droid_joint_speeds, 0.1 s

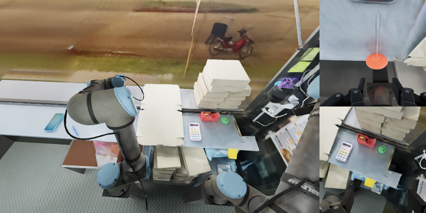R joints -121 -63 -91 -102 107 -51, 244 -518 512, 38 12 -92, 36 -93 3, 87. L joints -71 -109 -99 -102 102 12, 394 358 134, -65 -4 -76, 5 -100 0, 47. Camera -116 40 948, 62 4 -78, 6 -100 0

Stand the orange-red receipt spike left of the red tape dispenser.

[0.00, 0.00, 0.00, 0.00, 0.00, 0.00, 0.00, 0.01, -0.01, -0.14, 0.16, 0.00, 0.01, 0.59]
